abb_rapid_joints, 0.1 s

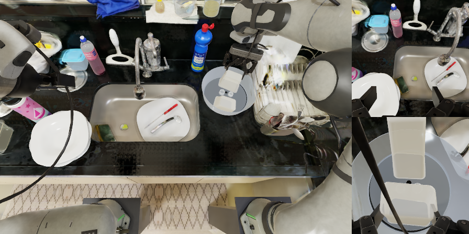R joints 2 36 1 -90 8 106 -162, 601 -240 259, -35 14 -93, 35 94 1, 76. L joints 6 -62 6 -161 0 127 7, 352 363 536, 48 -2 -88, 3 -100 4, 88. Camera 67 56 953, 42 -3 -91, -1 -100 2
T_ROB_R: MoveAbsJ [2.1,35.9,1.1,-89.5,7.9,105.5,-161.5], vmax, fine, tool0;
T_ROB_R: g_MoveTo 75.6;
T_ROB_L: MoveAbsJ [6.4,-61.9,6.0,-161.0,-0.2,126.9,7.0], vmax, fine, tool0;
T_ROB_L: g_MoveTo 88.2;

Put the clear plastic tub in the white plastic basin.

T_ROB_R: MoveAbsJ [2.2,35.7,0.9,-89.6,7.6,105.1,-161.3], vmax, fine, tool0;
T_ROB_R: g_MoveTo 35.8;
